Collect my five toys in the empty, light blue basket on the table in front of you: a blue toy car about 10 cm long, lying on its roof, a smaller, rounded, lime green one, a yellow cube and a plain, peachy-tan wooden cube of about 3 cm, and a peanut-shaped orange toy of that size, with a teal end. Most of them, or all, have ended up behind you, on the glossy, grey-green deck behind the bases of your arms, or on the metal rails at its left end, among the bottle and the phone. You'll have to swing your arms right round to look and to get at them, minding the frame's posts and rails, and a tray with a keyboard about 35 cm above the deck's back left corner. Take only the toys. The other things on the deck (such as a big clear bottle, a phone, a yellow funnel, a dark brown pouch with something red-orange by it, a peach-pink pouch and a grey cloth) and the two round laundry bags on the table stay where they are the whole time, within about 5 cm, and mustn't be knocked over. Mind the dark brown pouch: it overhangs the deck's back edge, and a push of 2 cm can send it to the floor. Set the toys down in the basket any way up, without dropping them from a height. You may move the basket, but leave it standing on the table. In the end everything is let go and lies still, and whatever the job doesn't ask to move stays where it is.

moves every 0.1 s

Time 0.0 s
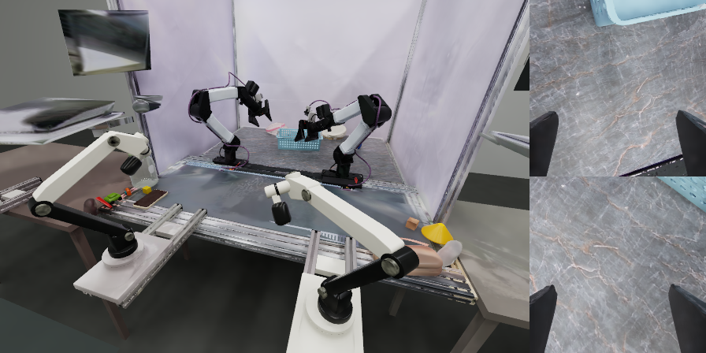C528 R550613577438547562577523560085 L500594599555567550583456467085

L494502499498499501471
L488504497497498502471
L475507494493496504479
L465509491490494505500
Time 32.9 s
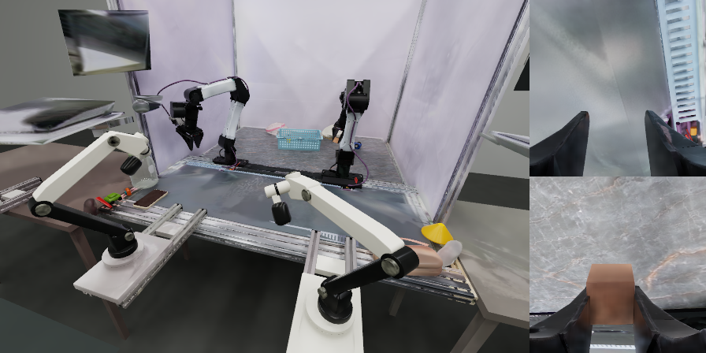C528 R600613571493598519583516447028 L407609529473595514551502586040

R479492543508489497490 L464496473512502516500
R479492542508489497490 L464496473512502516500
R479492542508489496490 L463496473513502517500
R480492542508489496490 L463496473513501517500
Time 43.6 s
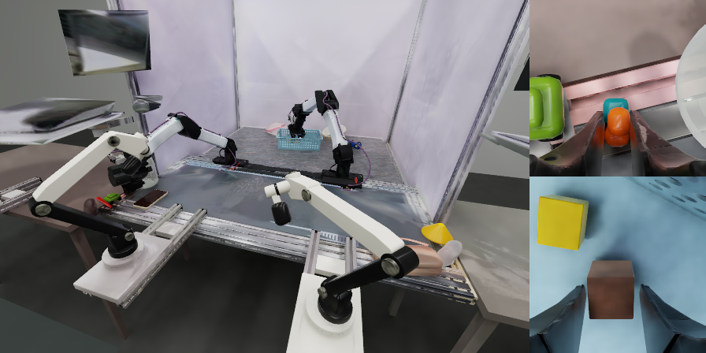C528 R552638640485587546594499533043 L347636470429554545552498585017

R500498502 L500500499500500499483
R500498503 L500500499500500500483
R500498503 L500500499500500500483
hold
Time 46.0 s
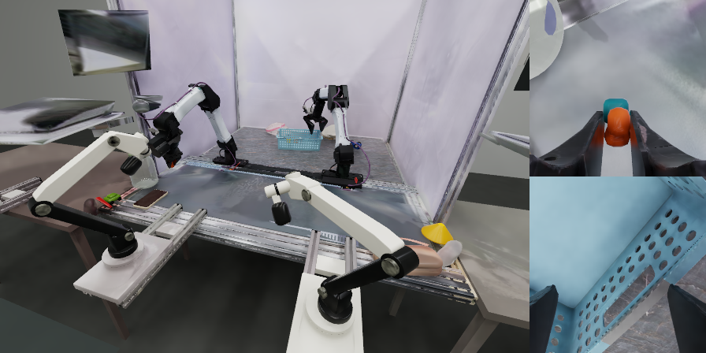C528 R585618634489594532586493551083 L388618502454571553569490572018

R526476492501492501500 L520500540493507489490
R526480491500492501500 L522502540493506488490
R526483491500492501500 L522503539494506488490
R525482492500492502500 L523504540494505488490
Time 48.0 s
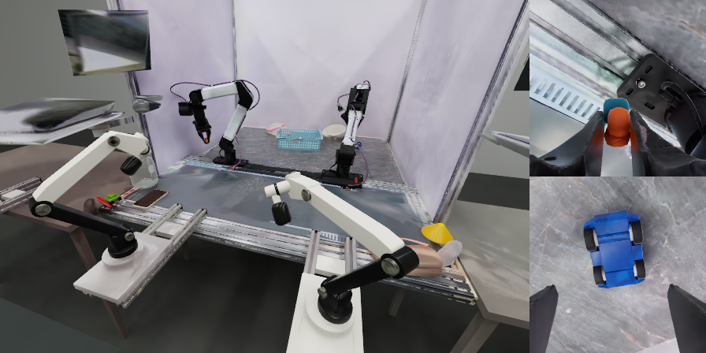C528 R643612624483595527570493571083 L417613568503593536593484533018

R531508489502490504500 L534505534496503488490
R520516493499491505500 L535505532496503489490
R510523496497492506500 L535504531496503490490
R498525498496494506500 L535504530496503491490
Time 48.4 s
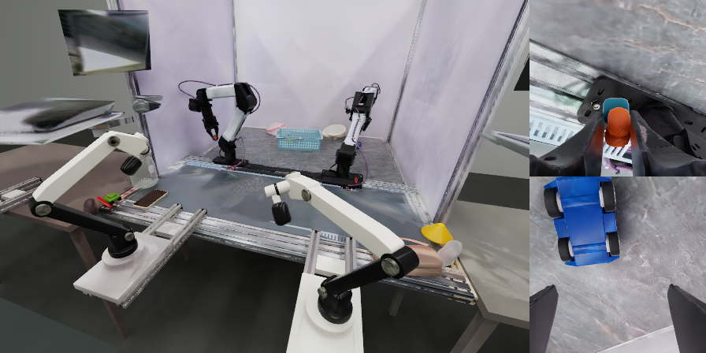C528 R654617623481595527567492574083 L429612580514593534595479521018

R490524498496495507500 L534503529496503492490
R487517497496497506500 L533504529497503493490
R487514497497498506500 L532504529497502494490
R487513497496498506500 L532503529498502495490
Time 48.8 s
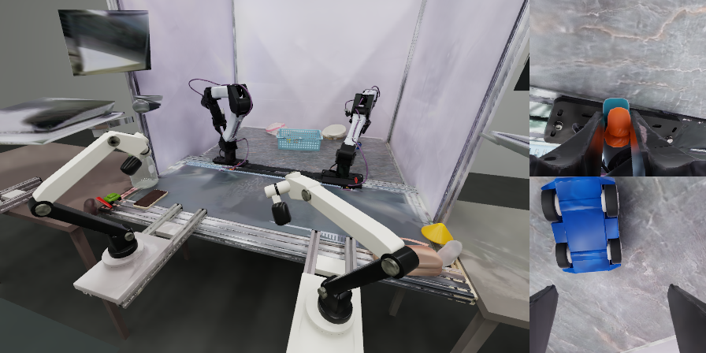C528 R654620623479595524565495576083 L441611588523593530596473509018

R487512497497498506500 L533503530499502496490
R487510497497498505500 L533502530500502497490
R488505499499498504500 L533502531501502497490
R488504498499498504500 L534501531501501498490
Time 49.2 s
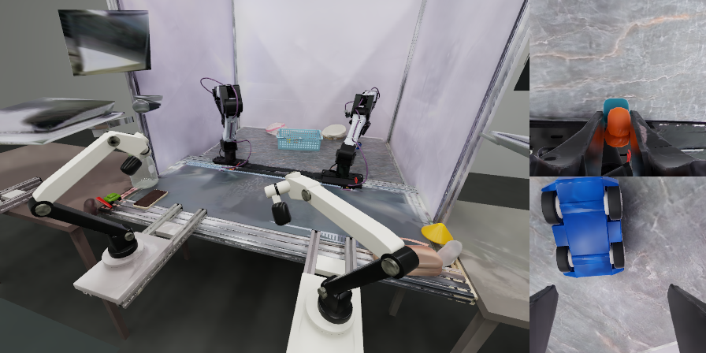C528 R654622622478595523565497576083 L453611595529592527595470498018

R488504498499498505500 L534501532502501499490
R489502499499498504500 L535499533503501500490
R492498501 L536497535504500500490
R494498501 L537496536506500501490
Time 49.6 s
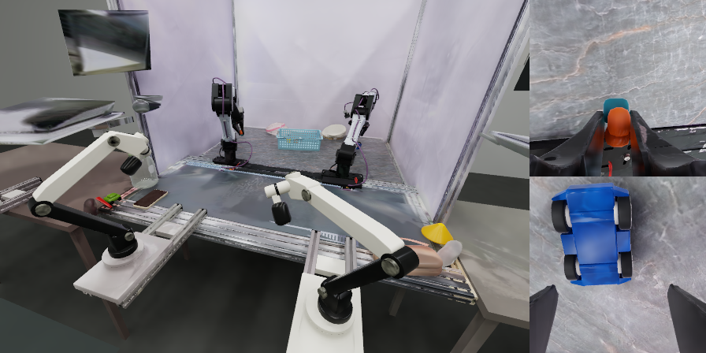C528 R652623622475594522564499577083 L466611599533591524594469489018

R497498500 L538494538507499501490
R499498499 L540494538508499501490
R501498498 L541494539509498501490
R502498499 L542495538510498502490
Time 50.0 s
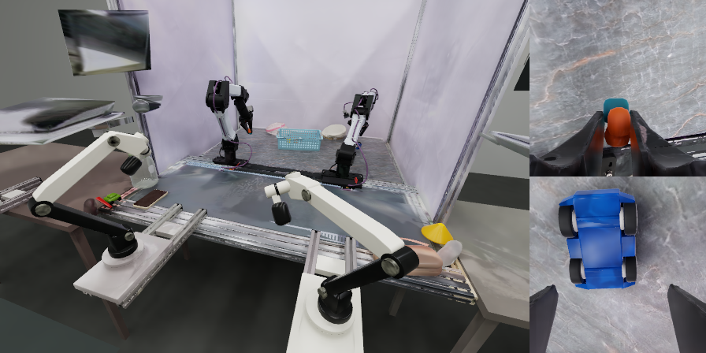C528 R651623622474594521564500577083 L478610604533591524594471482018

R502498500 L543495538511498502490
R502498500 L545495538512497502490
R502499501 L546495538512496502490
R502499500 L547495537513496502490
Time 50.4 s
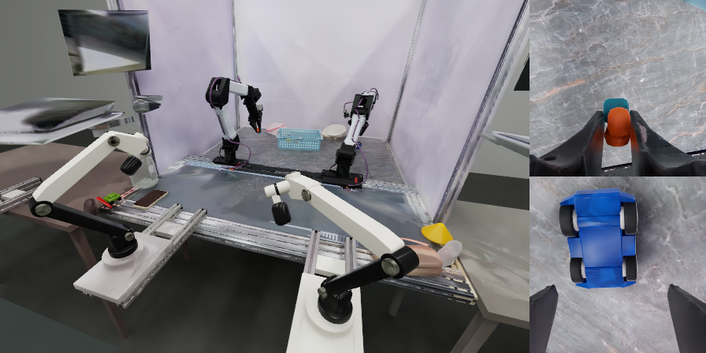C528 R651623622474594521564500577083 L492610609532591527594475476018

R502500500 L548495537514496502490
R502500500 L548495537515495502490
R502500500 L549495537515495501490
R502500500 L550495537515494501490
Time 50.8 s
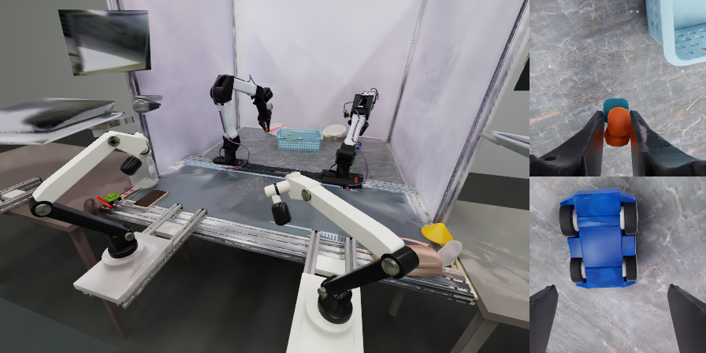C528 R651623622474594521564500577083 L505610614529589534594480472018

R502500500 L550495536516494501490
R502500500 L551496535516494501490
R502500500 L551497534517494501490
L551497534517494500490
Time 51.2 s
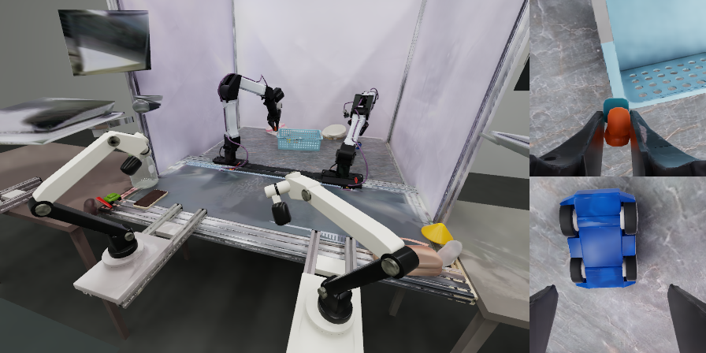C528 R651623622474594521564500577083 L519610619526587542594487469018

L552497533518493500490
L552497533518493499490
L553497532518493499490
L552497532518493499490
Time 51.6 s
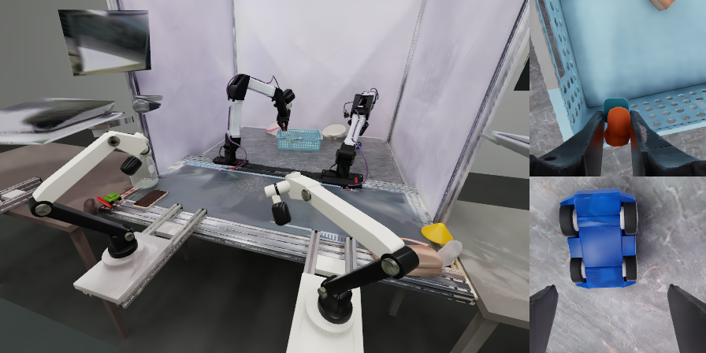C528 R651623622474594521564500577083 L533611623524582552595492468018

L552497532518493498490
L552497531518493498490
L551497531518493497490
L552496530519493497490
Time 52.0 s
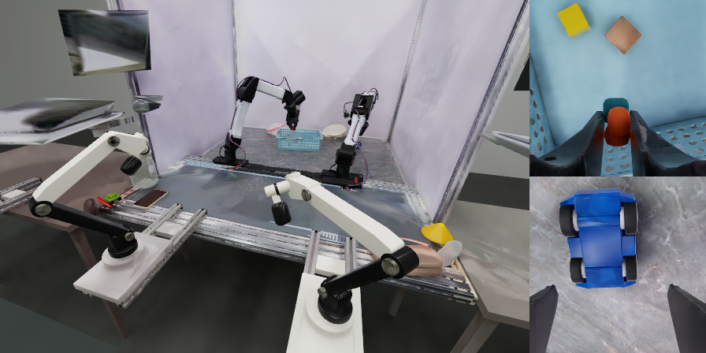C528 R651623622474594521564500577083 L547611628523576561595497468018

L551497529519494496490
L552498527519494496490
L551499526519494495490
L537498523515494496490
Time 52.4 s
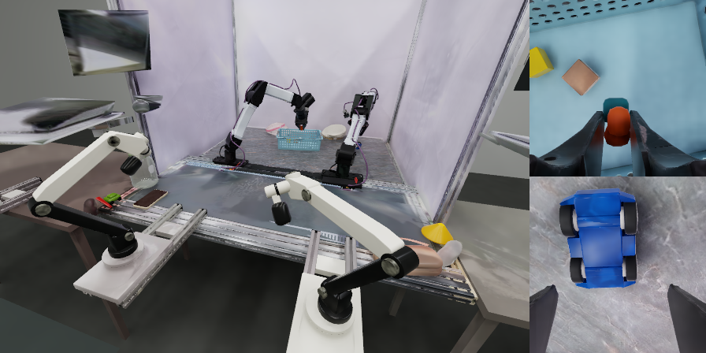C528 R651623622474594521564500577083 L562612632524567570595499469018

L533500522514494495490
L529500522513494495490
L531500522514495495490
L526501519512495496490
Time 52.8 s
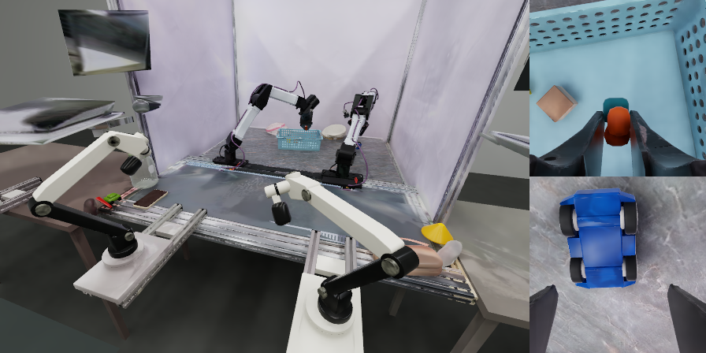C528 R651623622474594521564500577083 L569612636524561575596499471018

L519506515510496498490
L513507515508496498490
L510508516507496498490
L508509516507496499490
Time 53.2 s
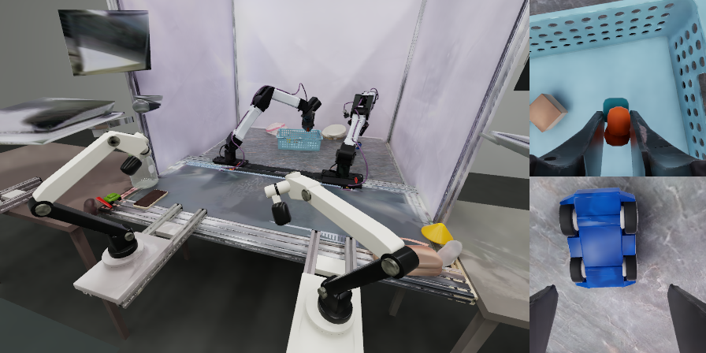C528 R651623622474594521564500577083 L571615636523560577596500471018

L508510515506496499490
L508509515506496499490
L508508515506496499490
L508507514506497498490
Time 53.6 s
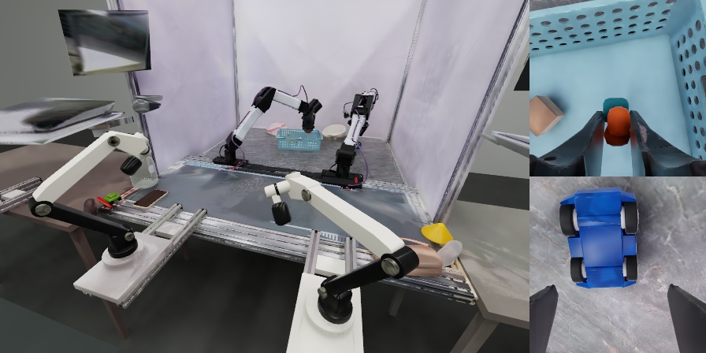C528 R651623622474594521564500577083 L572618637523560577596501471018

L507505513506497498490
L507503513506497498490
L505503512506496498490
L505504512506496499490
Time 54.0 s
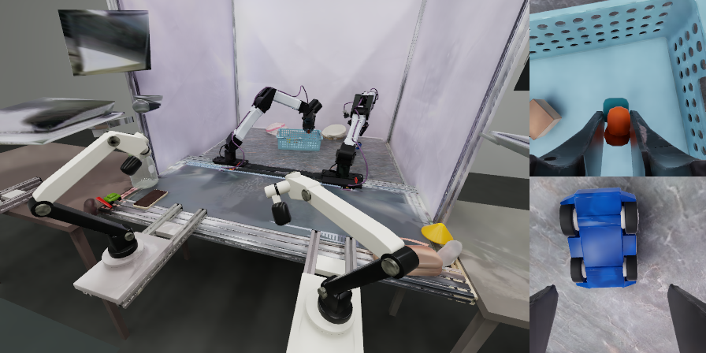C528 R651623622474594521564500577083 L573618637523559577596501470018

L505504512506496499490
L504504511505496499490
L504503510505497499490
L503499507504498498490
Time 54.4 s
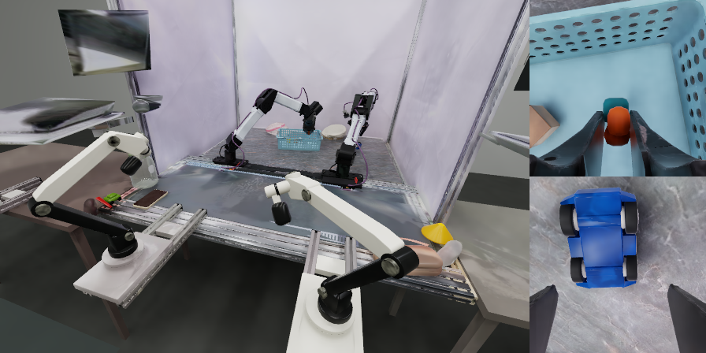C528 R651623622474594521564500577083 L573620639521557579596502473018

L502495505503499498490
L502494503
L500497501
hold
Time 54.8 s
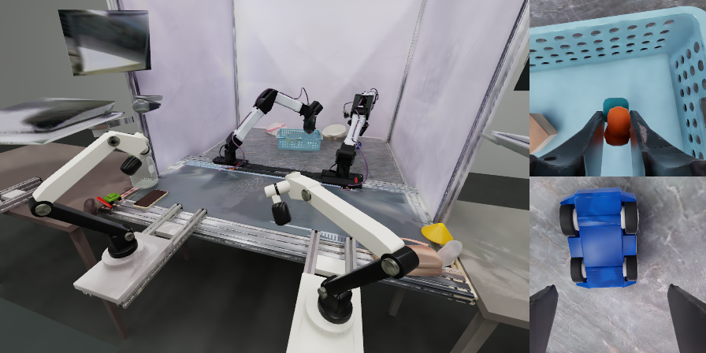C528 R651623622474594521564500577083 L574619640521555581596501474018

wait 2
R498504501501499499500 L500504503
R496508502502497499500 L501508508500500499490
R495515502503495498500 L504517512
R495515505505493497500 L506525516
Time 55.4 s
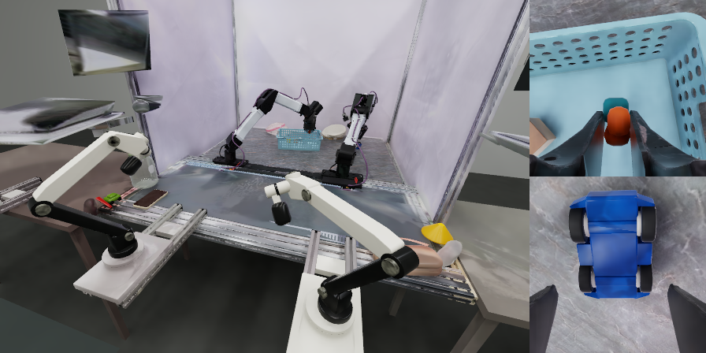C528 R649628619472594518562504578083 L575619642522553582596501474018

R496516507506494497500 L505534517
R497515511506496497500 L504535515
R497510512506497497500 L504525510
R497508513505498497500 L505518508
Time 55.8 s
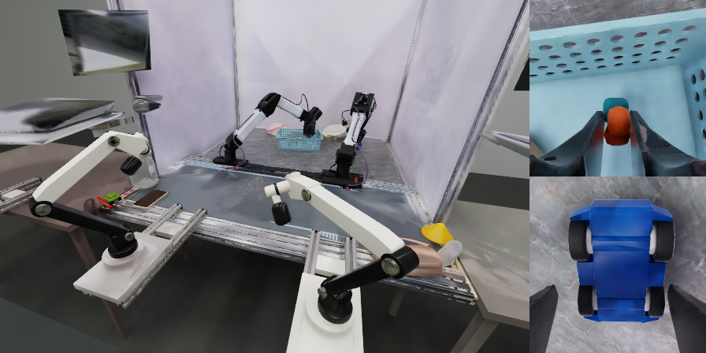C528 R649635619472594518561502580083 L575628646520554582597503475018

R496505511504498498500 L506515507498502498490
R497503510504498498500 L506515506498502498490
R497501508503498498500 L504515505498502499490
R496502507 L503516504497502499490
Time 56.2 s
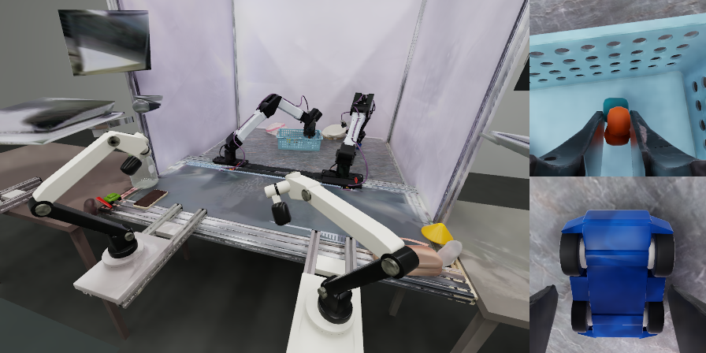C528 R649638620473594519560501580083 L576631647520553582597502475018

R496502506 L504515503497502499490
R496503506502499499500 L504516503497502500490
R496501506 L503515503497502500490
R496499506 L502515502497502500490
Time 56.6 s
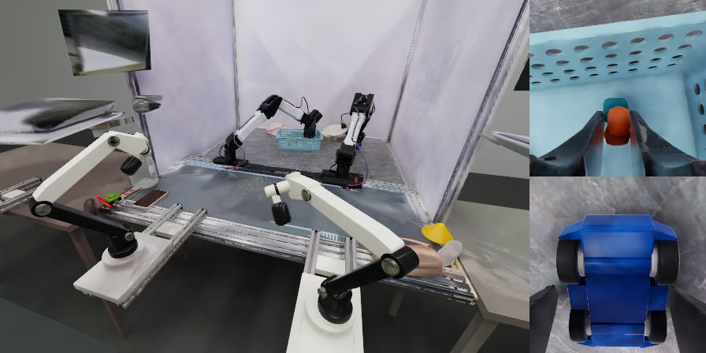C528 R648640620473594519560501580083 L576633648520554582597502475018

R496501505501499500500 L502514502497502500490
R495500504 L502511502498502499490
R495499504 L502511501498502500490
R495499505 L502510501498502500490
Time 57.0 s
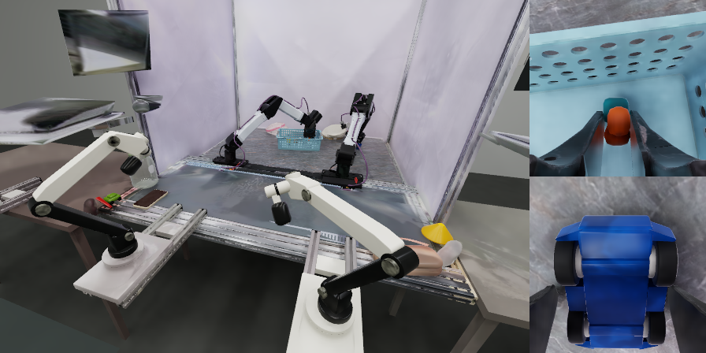C528 R649640620473594520560501580083 L577633648520553582597502475018

R495499505 L501510500497502500490
R496499505 L501510500497502500490
R496499505 L501509500497502500490
R497499505 L500509500
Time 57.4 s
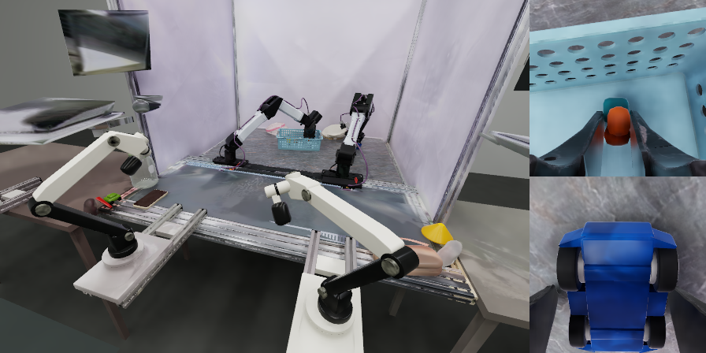C528 R648640620473594519559501580083 L577635648521554581597502474018

R499499504 L500506500
R500499503 L501503500
R501500502
hold
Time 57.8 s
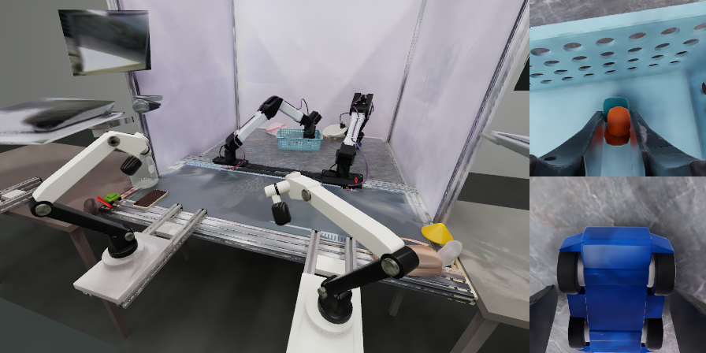C528 R647640621473594520559500581083 L577636648522556580596501473018

hold
hold
hold
R500501500500500500460 L500499500501500500517
R500501500500500500460 L500499500501500500517
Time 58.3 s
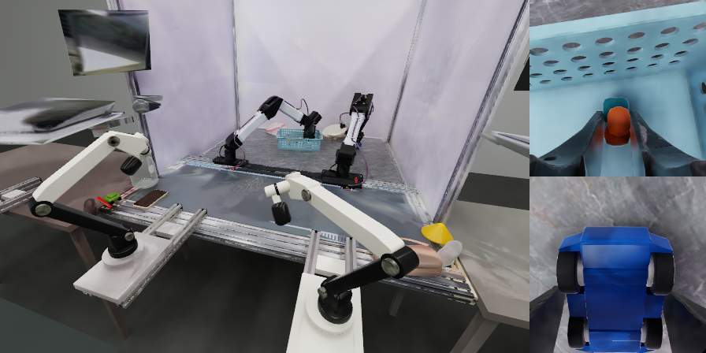C528 R647640621473594520559500581066 L577636648522556580596501473025

R500501500500500500460 L500499500501499500516
R500501499500500500460
R500501499500500500460
R500501499500500500460
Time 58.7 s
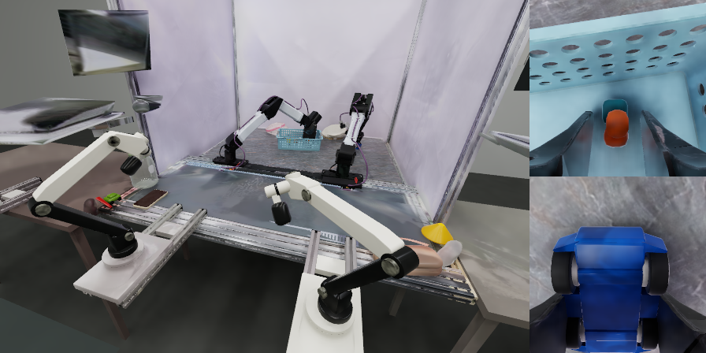C528 R647640621473594520559499581058 L577636649522555580596501473033

hold
R499498498 L497496496
R499494496498500501490 L496491493499499501500
R497486494497501501490 L489481488498499502500
R496477494497501502490 L481472484496498503500
R493469498498503501490 L467462483494496502500
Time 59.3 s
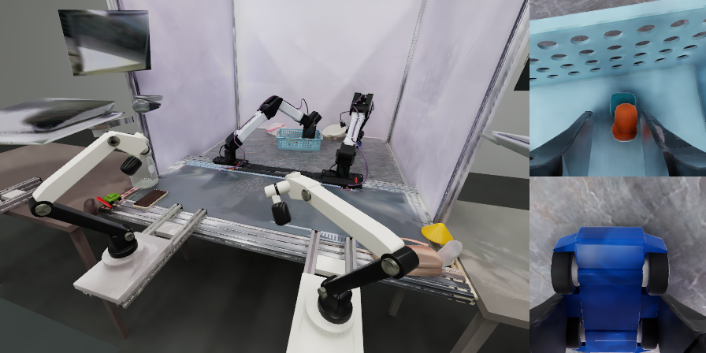C528 R648637621473594520559500581058 L574636647519558579596504474033

R488465502499506500490 L455452484492493501500
R482470503499508500490 L449452485491492499530
R476473503499509500490 L448460486491491498530
R476472503499510499490 L444473489489490498522
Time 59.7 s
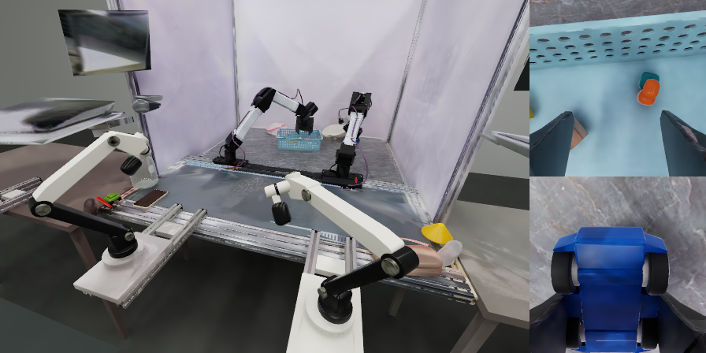C528 R643632623473594520564501577058 L564622644515561578598501480063

R477471501500511498490 L442484487487490499510
R478474499499512498490 L444488484486491499508
R478479497498513498490 L446487481487491498506
R478482498498513498490 L448484477487491496500
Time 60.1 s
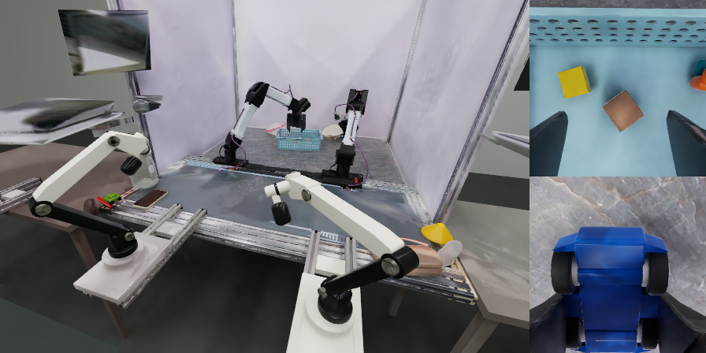C528 R635627624475594521570503571058 L549618642508567573599499490071

R478484498498513498490 L449482475487491495500
R479484498499513498490 L449483474487491495500
R480481499500513498490 L449484473487491495500
R481479499501513497490 L448487471486490495500
